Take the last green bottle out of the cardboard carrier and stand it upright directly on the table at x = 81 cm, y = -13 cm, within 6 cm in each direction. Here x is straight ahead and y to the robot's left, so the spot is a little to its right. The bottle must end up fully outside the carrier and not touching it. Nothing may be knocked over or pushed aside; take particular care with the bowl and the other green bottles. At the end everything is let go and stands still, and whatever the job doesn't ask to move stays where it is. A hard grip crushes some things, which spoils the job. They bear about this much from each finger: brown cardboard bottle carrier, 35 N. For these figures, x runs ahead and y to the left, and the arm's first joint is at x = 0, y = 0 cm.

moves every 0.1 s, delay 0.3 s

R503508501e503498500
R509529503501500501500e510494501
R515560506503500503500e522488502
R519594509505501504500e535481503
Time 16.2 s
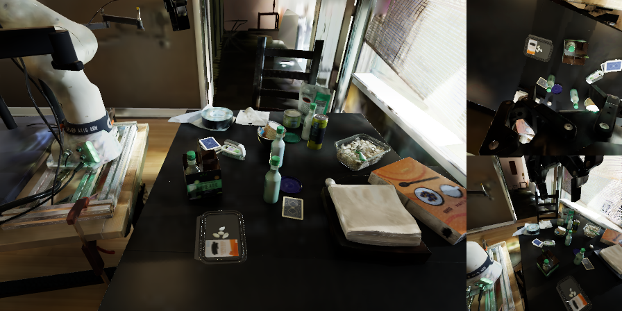C535 R474525395516598488467516593088e345469421

R514621512507503506500e548476504
R502635513509505507500e556475504
R487635514509507507500e559477504
R475621513508508506500e555481502
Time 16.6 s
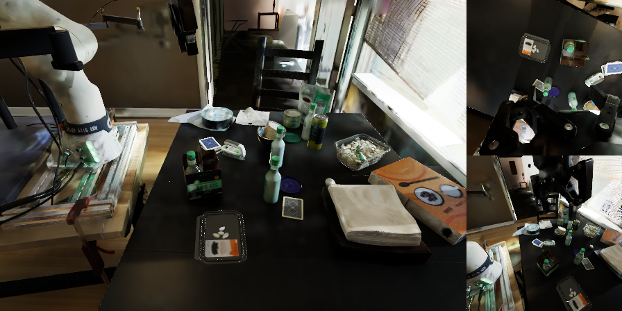C535 R477541397514599491466514593088e350467421

R471598512507508504500e546487501
R476566508505507502500e533492501
R487535504503505500500e518496501
R496513500502504499500
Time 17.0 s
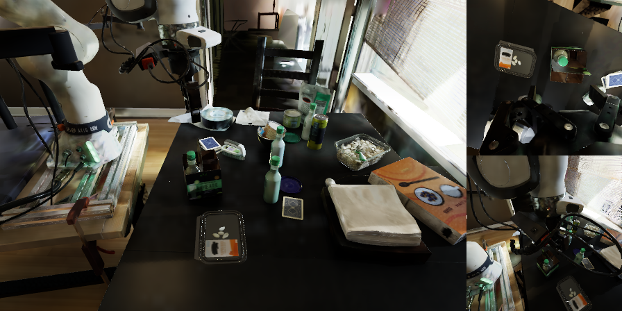C535 R473580402505600498469504595088e364461422

R502502498501503498500
R503499498501503498500
R503499498501503498500
R502499498501503498500
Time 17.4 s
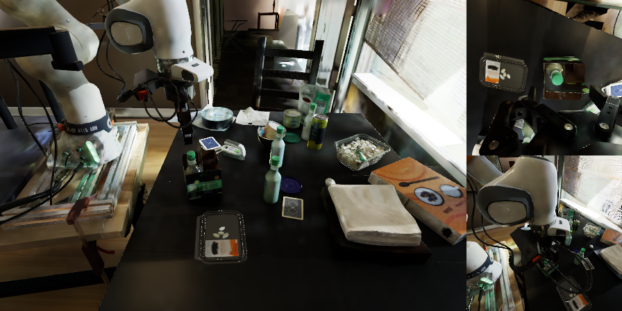C535 R468593404502600500471500596088e372459422

R502499498
R500500499
hold
hold
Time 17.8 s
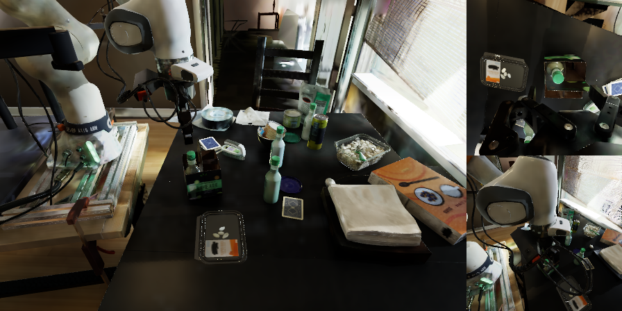C535 R468592404504600501473500596088e372459422

hold
hold
hold
hold
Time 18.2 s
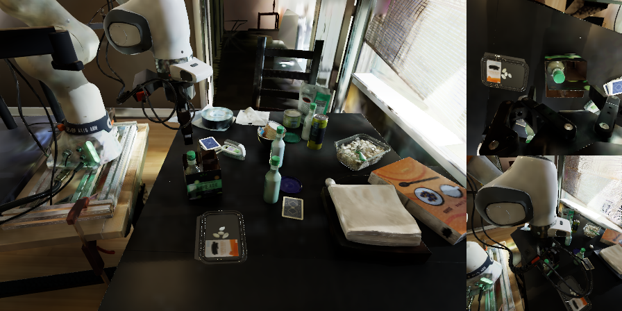C535 R468593403504600501474500597088e372459422

hold
R501507501
R502515501
R502526502
R502533501
R502530501
R503529500500499502494
R504526500500498502494
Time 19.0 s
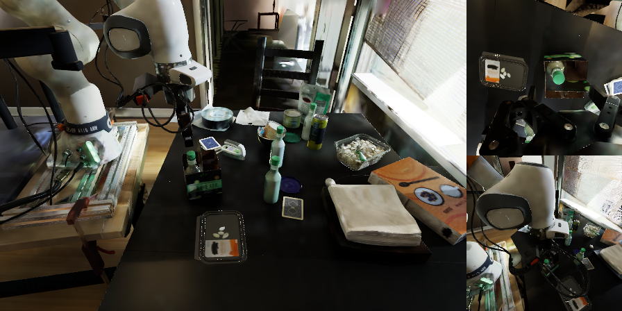C535 R468597404506600501475501597088e375458422

R504523501500498502495
R503521501
R503518501
R503516500500497501500
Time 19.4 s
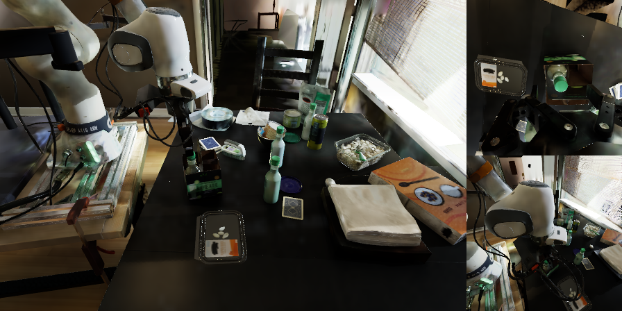C535 R468604404506600501476501597081e384457422

R503513500500497501500
R503512500
R503513501
R503512501
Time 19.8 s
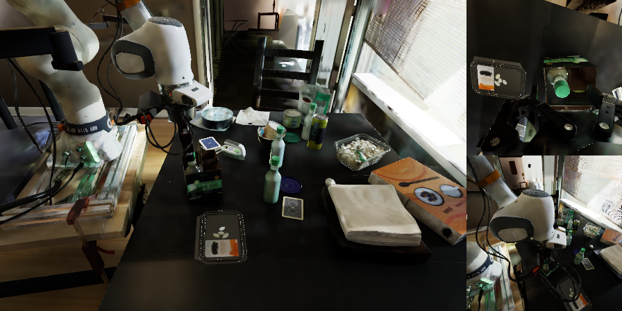C535 R468607404505600501476500597081e389457421

R503511501500497501460
R503509500500497501460
R503507500500497501460
R503505500500497501460
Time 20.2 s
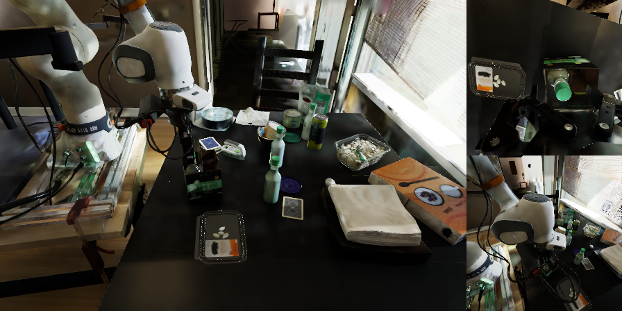C535 R468610404505600501476500597079e393458421

R503504500500497501460
R503503500500497501460
R503503501500497501460
R504503500500498501468
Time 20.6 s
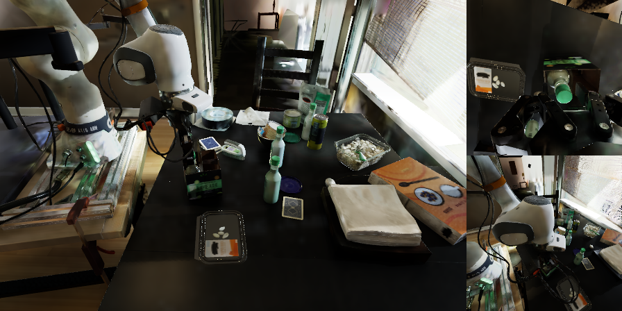C535 R468611404505600501476500597041e394458421

R503503499500499501475
R503503499500499501475
R501503499499500501475
R500503499
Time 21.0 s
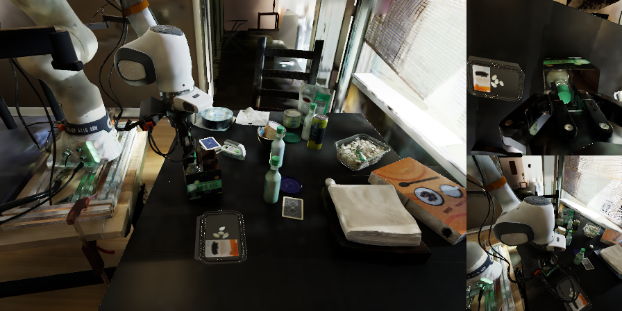C535 R469611404505600502474500597025e395458421

R500503499
R494497501500500504490
R488492502500499506490
R488483502500500506490
R489475501500500505490
R491467501499501503490
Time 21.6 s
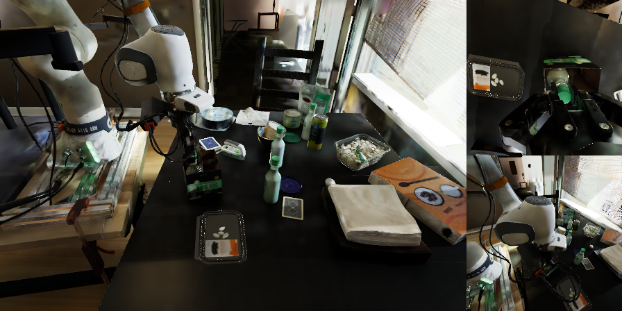C535 R469611404504600502474499596025e394458421

R495460499
R496457498
R496456496
R495456495
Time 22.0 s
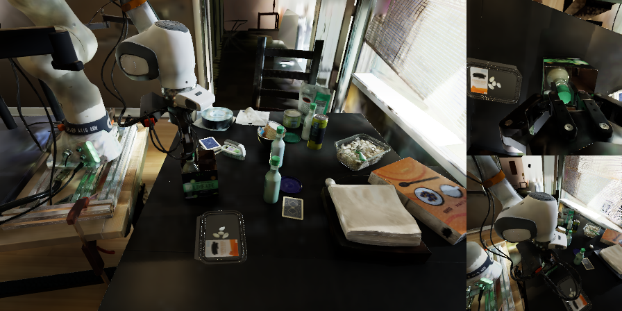C535 R467608405500600503473497596025e390458421

R494456494
R494457494497502500490
R494457493497502500490
R492458492497502501490
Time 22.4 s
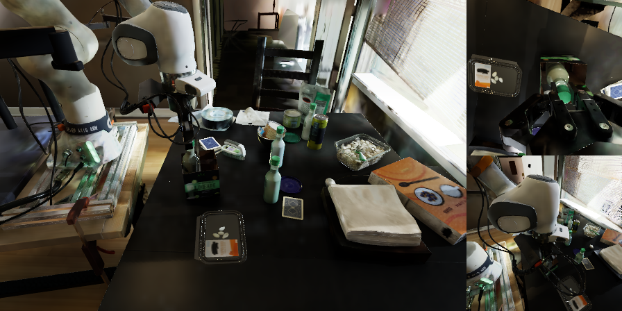C535 R468598406501600505472496596025e378458421

R490458492496502501490
R485456491496502502490
R480454490496502502490
R481450489496503502490
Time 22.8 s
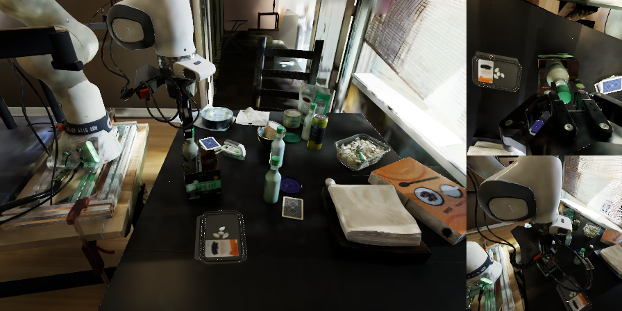C535 R468589407501600506472494596025e369460421

R483446489495503501490
R490443488494503499490
R495441487494503498490
R495455487494503499490
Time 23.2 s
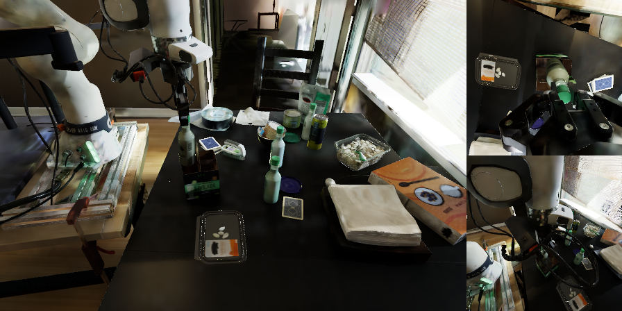C535 R466578407499600507472493596025e359462422

R492470488494504500490
R490483489495504501490
R489490490495504502490
R489491489495504502490
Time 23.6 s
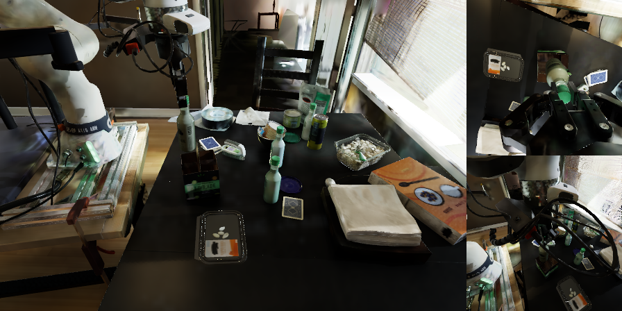C535 R467566406503600507471495595025e352465423

R490491489495504502490
R491491490495503502490
R494493492496502501490
R497495496
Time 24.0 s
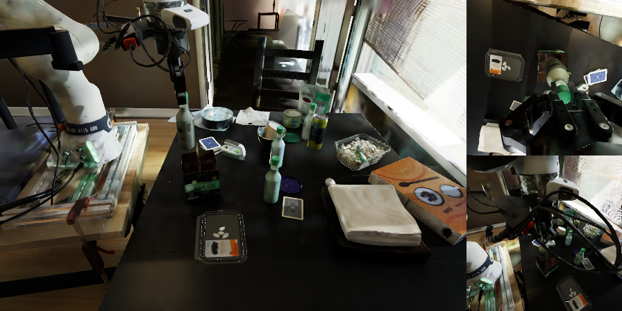C535 R466565406502600506472495596025e351466423

R499498498
hold
R501502500
R501502501
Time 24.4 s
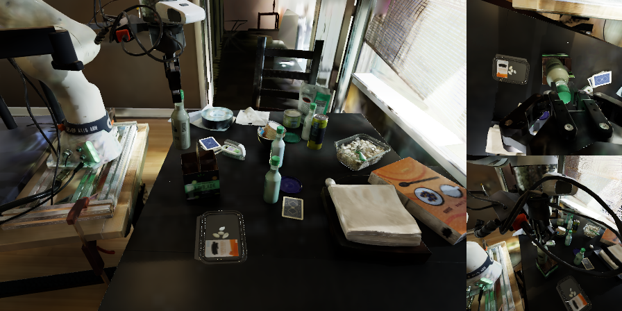C535 R464563404502600502474499597025e349467425

R501502501
R501502501
R501502501
R501502501
R501502501
R501502501
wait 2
R502500501
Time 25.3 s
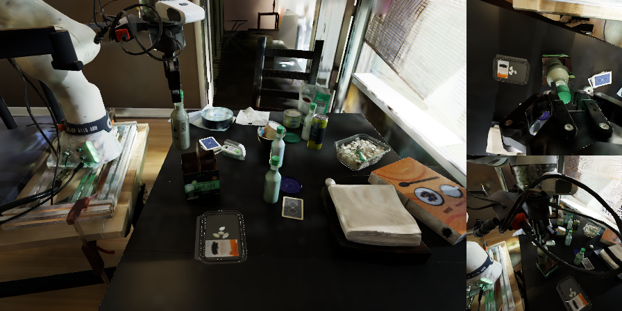C535 R464563404501600502474499597025e349467425

R502499501
R502499501
R502499501
R511496503
R520492504
R533488507
R543487510
R548487512
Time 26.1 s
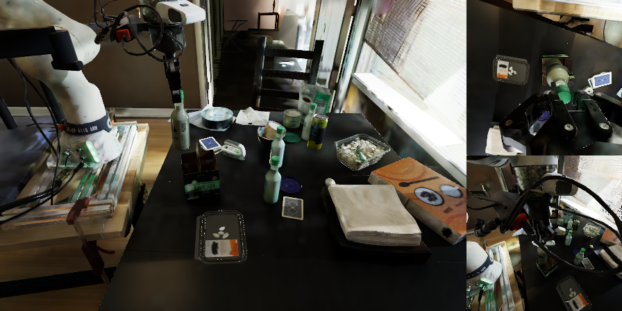C535 R465563404501600502474499597024e350466425

R552491513
R554493513
R555495513502502500490
R545498510502502500490
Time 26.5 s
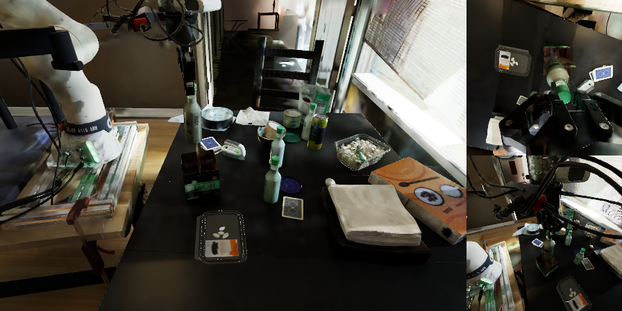C535 R474559406502600500472501596024e357463423

R545500510502502500490
R546501510502503500490
R551500511502503499490
R543500510502503499490
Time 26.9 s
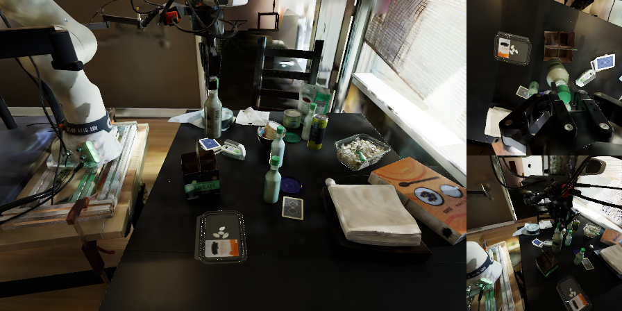C535 R487557409502600500472501596024e371459423

R545502510503502499490
R547503510503502500490
R551503511503503499490
R544503508502503500490
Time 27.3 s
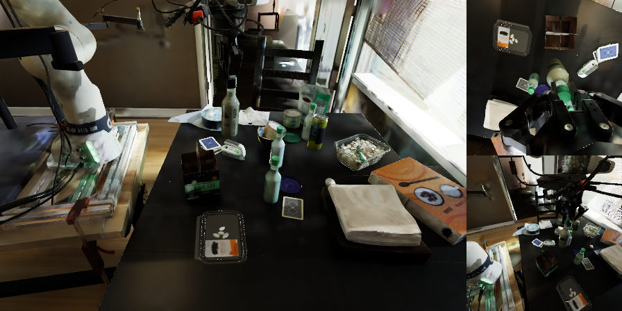C535 R500557413502600500472501596024e384457424

R546503509502503500490
R547503509502502499490
R551502510502502499490
R543502508502503499490
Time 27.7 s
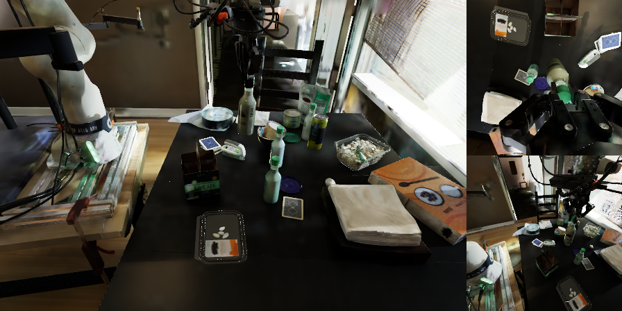C535 R512558416502600500472501596024e396458425

R545502508502503499490
R547502508502503500490
R551501509502503500490
R543501508502503500490
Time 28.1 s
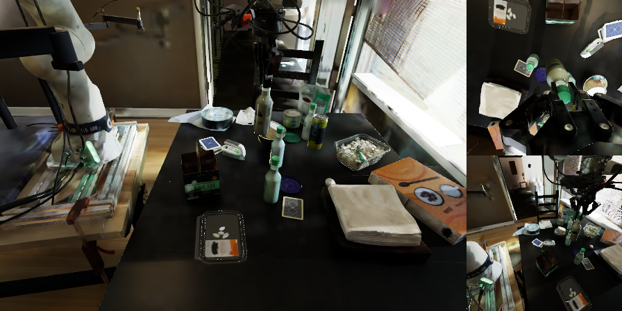C535 R523559418503600500471501596024e406459426

R543502508502503501490
R543502508503503501490
R547501509503503501490
R539500507503503502490
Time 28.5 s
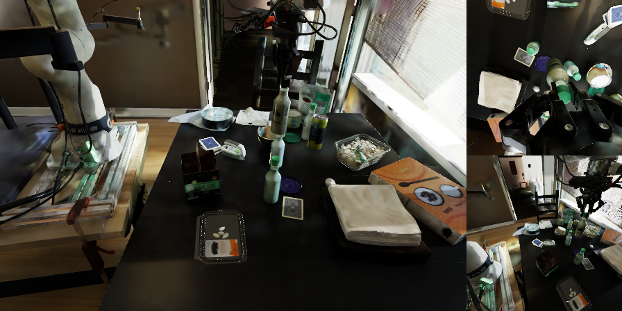C535 R536560421505600499472502596024e416463428

R541502507502503502490
R543504507502503502490
R548505508502502501490
R540504506502502501490
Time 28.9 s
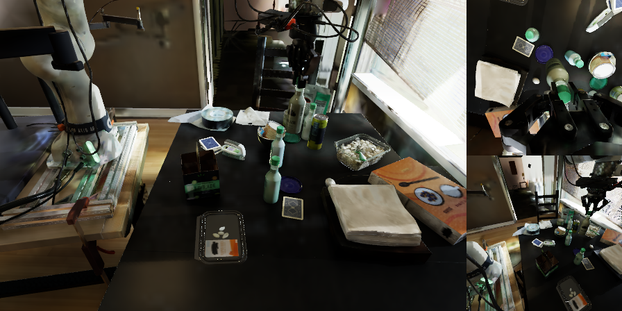C535 R548561424505600500472502596024e428468430

R541508506502503501490
R543511506502503501490
R547513507503503501490
R539511505503503501490
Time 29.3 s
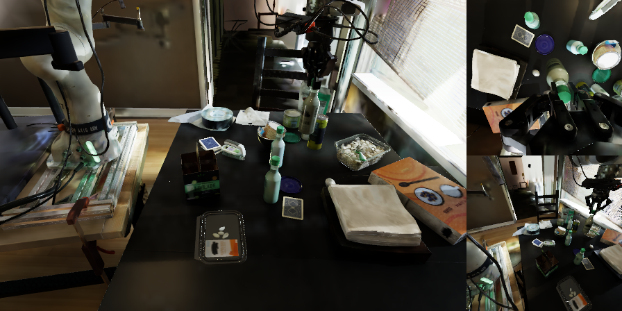C535 R558563427505600499471502596024e437474431

R539516504503503501490
R539520503502503501490
R541524503502503501490
R534520502503502501490
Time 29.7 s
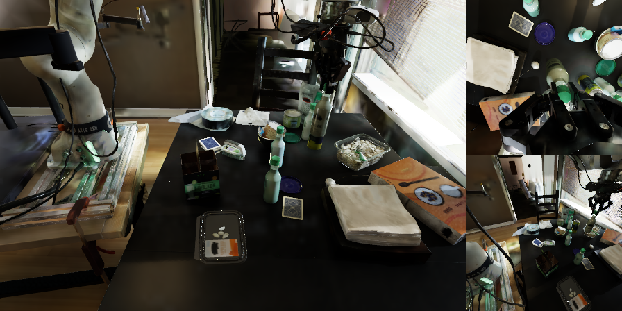C535 R570568431505600499472502596024e448485433

R531526500503502501490
R528531499503503500490
R527535499503503500490
R522528499503503500490
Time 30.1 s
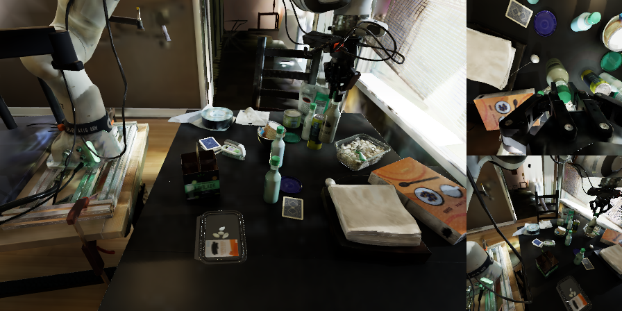C535 R579576433504600499471503596024e456496433

R518531498503503500490
R514534497503502500490
R512538496504502499490
R511530496504502499490
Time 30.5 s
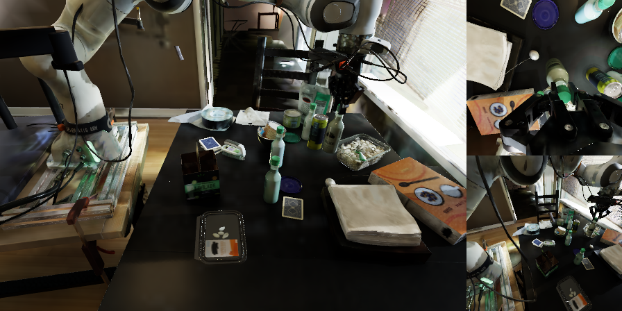C535 R584588434504600498472503596024e462506433

R511530495503503498490
R510526495503502498490
R510524496503502497490
R509518496503502497490
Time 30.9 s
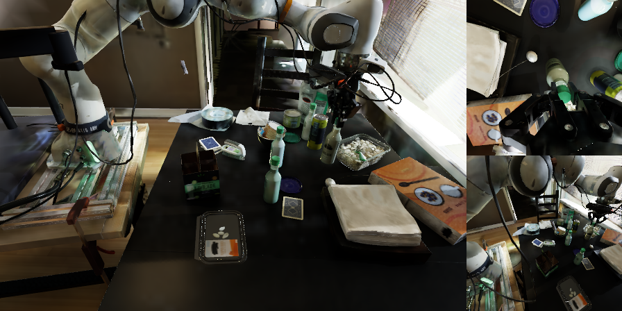C535 R585599434502600499472502596024e465513433

R508515496503503497490
R507512495503503498490
R507510495503503498490
R507509495503503498490
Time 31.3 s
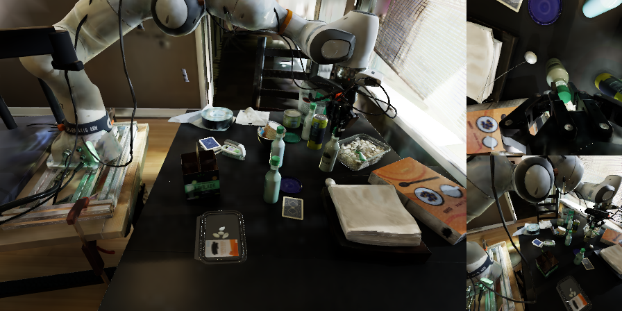C535 R585607434502600498471502596024e466517434

R508506495503503497490
R508505495503503497490
R507505495504503497490
R506507496504503498490
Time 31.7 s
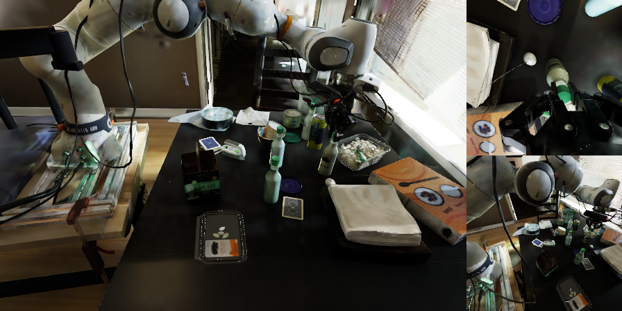C535 R585611434502600498472502596024e466519434

R506508495503502498490
R505508496503502498490
R505508496503502498490
R505508496503502498490
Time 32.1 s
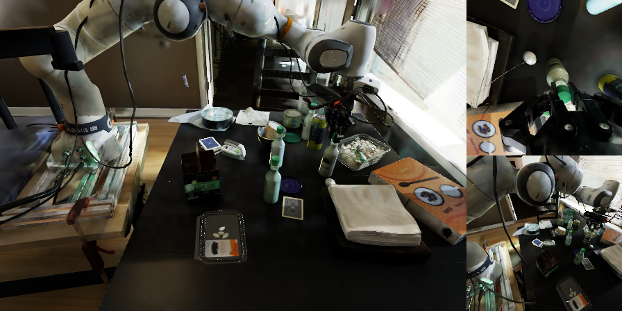C535 R586611434503600499472502596024e466519433

R505508496503502498490
R505508496503502498490
R504508496503502499490
R503508496
R503508497
R503508498
R503508498
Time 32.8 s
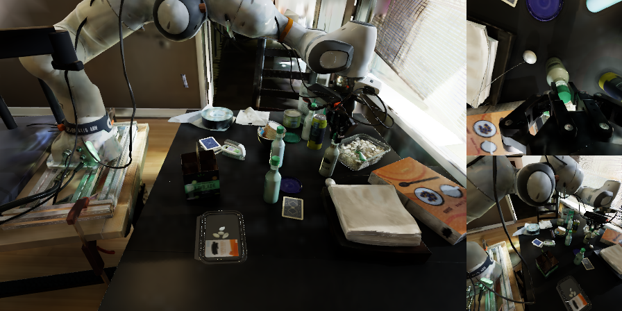C535 R586611434503600500473501596024e466519433

R503508498
R502508498501500499522
R502508498501500499522
R502508498501500499522
R501506498501500500514
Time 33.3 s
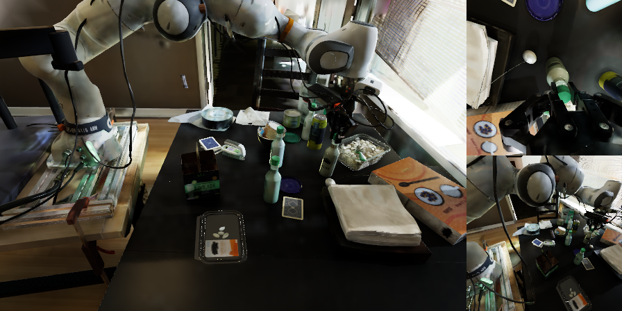C535 R587611434504600501473500596024e466520432

R501500498500500500506
R501494499
R502492500
R501493500
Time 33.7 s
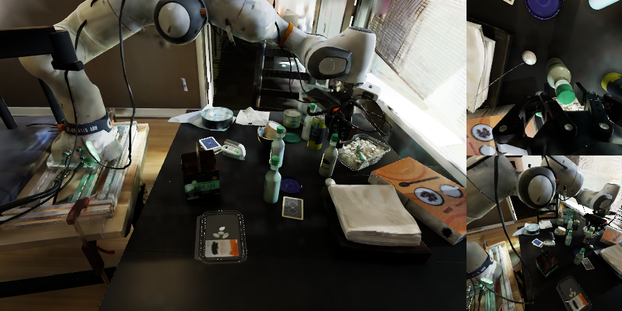C535 R587615433504600501474500597046e467521432

R499496500
R497498500
R496499500
R496500499
